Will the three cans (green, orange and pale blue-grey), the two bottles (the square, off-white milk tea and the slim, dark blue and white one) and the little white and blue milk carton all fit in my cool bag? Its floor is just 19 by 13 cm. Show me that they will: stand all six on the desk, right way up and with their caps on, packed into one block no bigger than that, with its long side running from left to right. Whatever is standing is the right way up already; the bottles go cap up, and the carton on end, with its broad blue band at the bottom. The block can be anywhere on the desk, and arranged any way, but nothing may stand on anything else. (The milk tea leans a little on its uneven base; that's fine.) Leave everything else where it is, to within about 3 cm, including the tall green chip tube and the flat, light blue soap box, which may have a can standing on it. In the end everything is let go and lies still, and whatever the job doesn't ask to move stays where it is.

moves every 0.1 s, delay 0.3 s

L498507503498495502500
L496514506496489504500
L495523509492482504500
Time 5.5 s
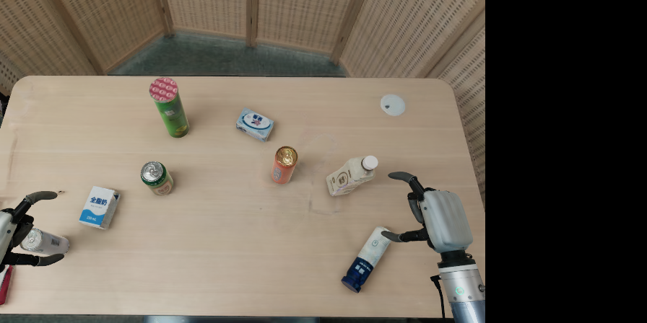C568 R571661291425556534510459590104e601595208 L409657279574559532489464593102e366592206

L493529512490478505500
L494531513488476504500
L494530514488476504500
L494531514488476503500
L493532514488475503500
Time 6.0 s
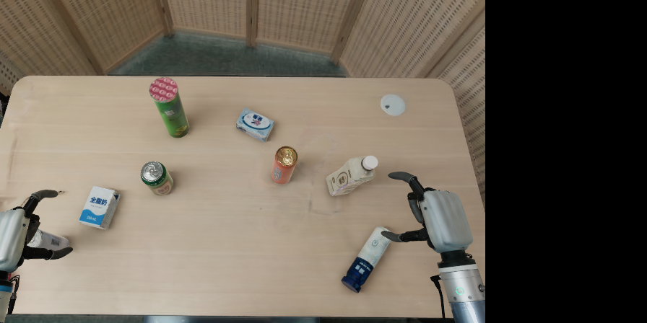C568 R571661291425556534510459590104e601595208 L406667283555572542468472590102e368602208

L493532515487475502500
L493533515487476502500
L493536515486476501500
L494538515486476500500
L498540516488481499500
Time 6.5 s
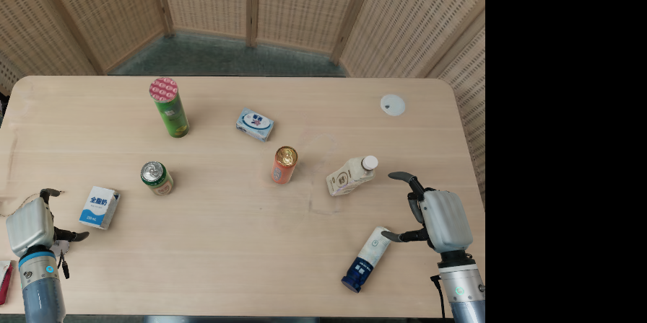C568 R571661291425556534510459590104e601595208 L402684291529586542433486573102e381623221

L502542515491486498500
L504535512495493498500
L506527509498497499500
L504514505
L504505502
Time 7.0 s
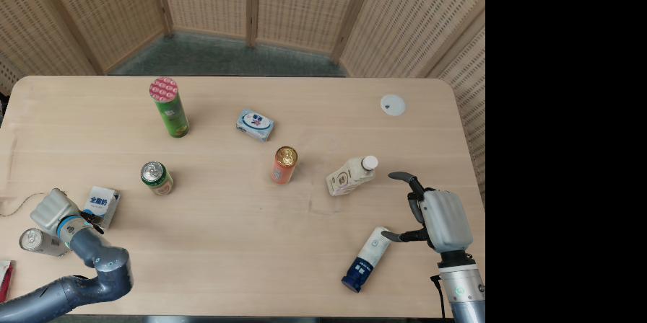C568 R571661291425556534510459590104e601595208 L399704299515594531413498549102e401634234

hold
hold
hold
hold
hold
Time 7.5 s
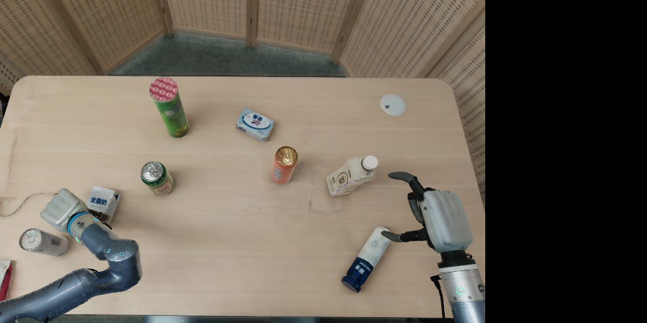C568 R571661291425556534510459590104e601595208 L400709300515594531412499547102e407636236

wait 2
L502508502
L503516504
L505518506499501499486
L505517506499501500486
L504515505500501500495
L504513504e512498507
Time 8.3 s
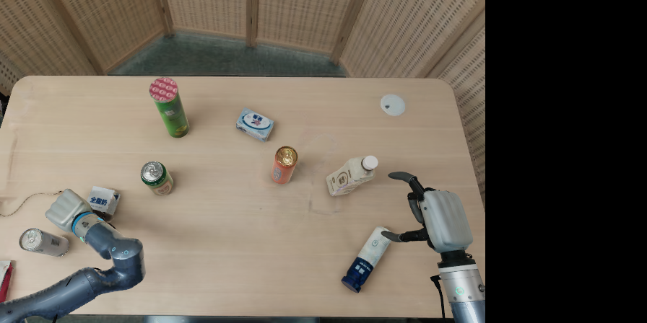C568 R571661291425556534510459590104e601595208 L401713301516594530412500547099e410637236

L501506503500500500460e507496507
L501502501499501500460
L499500500500500500460
L498499500500500501460
L498499500500500501460
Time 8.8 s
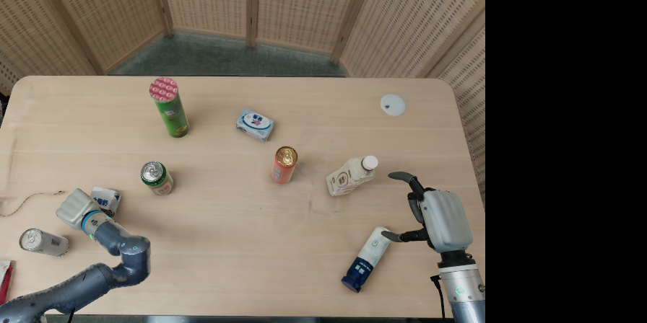C568 R571661291425556534510459590104e601595208 L403719303517594530412501547066e415637238

L498499500500500501460
L499492500
L499485500
L497478501
L495475500
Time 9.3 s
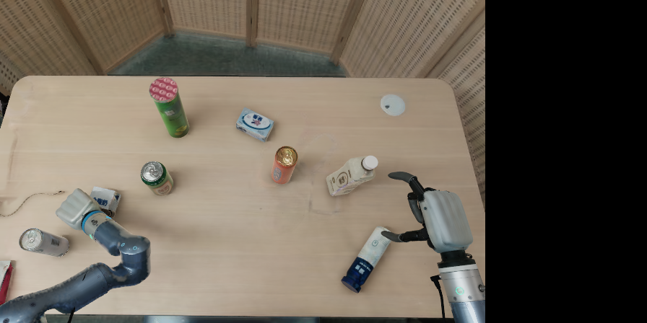C568 R571661291425556534510459590104e601595208 L403719303517594530412501548065e415637238

L496479500
L497485500e491488507
L498492499e495491506
L499496501
hold
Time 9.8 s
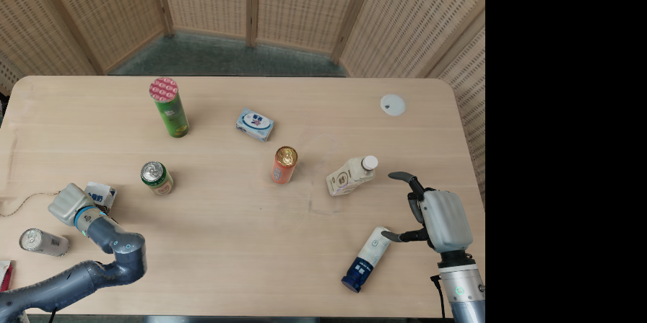C568 R571661291425556534510459590104e601595208 L403709303517594530412500548065e409633240

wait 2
L502499499500505500490
L504500497500510500490
L505501494500515500490
L507501493500519501490
L509501493500522501490
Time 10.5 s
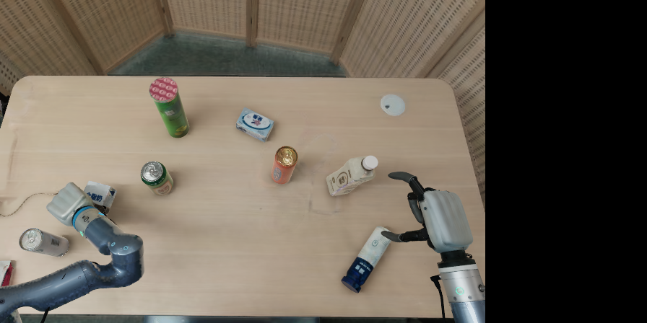C568 R571661291425556534510459590104e601595208 L404708303518594529414500552065e406631240

L510501493500523500490
L510501492500523500490
L510501492500523500490
L510501492500524500490
L510501492500524501490
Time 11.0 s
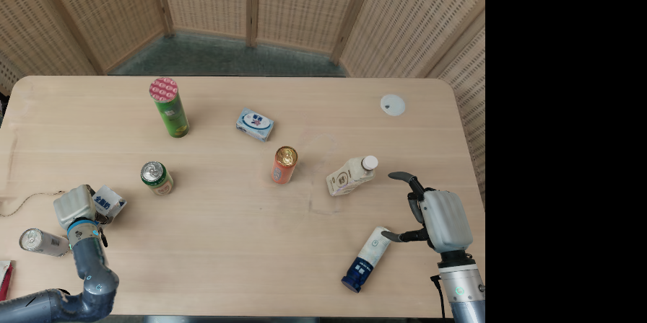C568 R571661291425556534510459590104e601595208 L409708300527594521439500579065e394627235

L510502491500524501490
L512502491499524500490
L509507492499521501490
L507512494500518501490
L504518495500511501490
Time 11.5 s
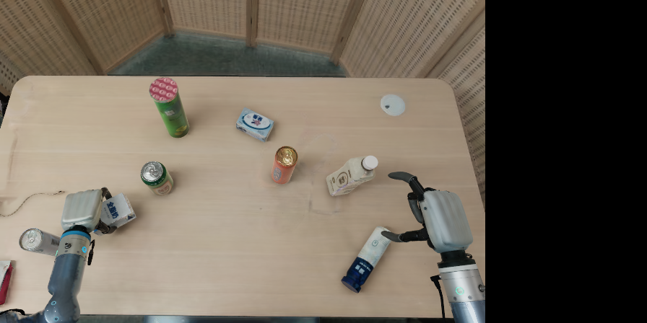C568 R571661291425556534510459590104e601595208 L415709296533594508478500597065e384619231

L501521497500506501490
L502518497
L501513498
L501506499
L500502499
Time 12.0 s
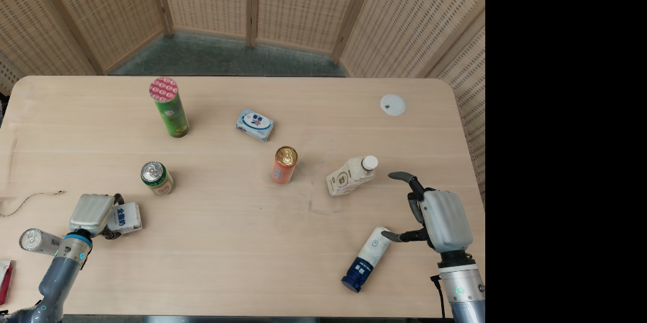C568 R571661291425556534510459590104e601595208 L417716294533594500499500600065e383619229

hold
hold
hold
L500501500500500500529
L500500500500500500529
L501500500500500500521
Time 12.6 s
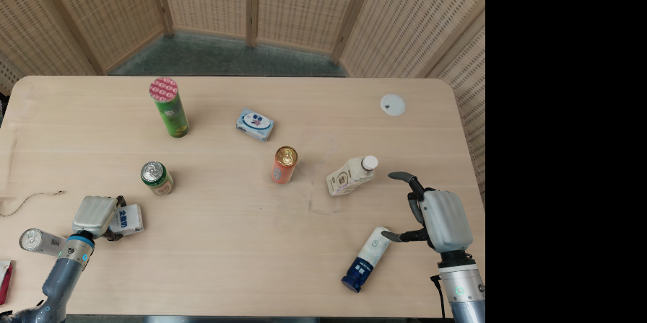C568 R571661291425556534510459590104e601595208 L417718294533594500500500600065e384621229

L501500499500500500506
L500500499
hold
hold
L501487504
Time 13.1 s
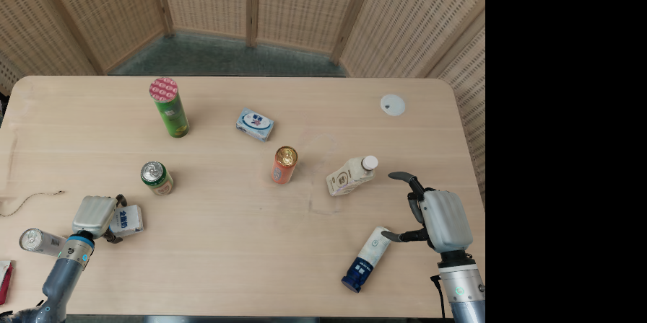C568 R571661291425556534510459590104e601595208 L417718294533594500500500600082e384621229

L501472508
L505464512500497505511
L509464511500494510511
L520472507499490516507
L520479505499487523500
L525493500496486523500
L521502499496486523500
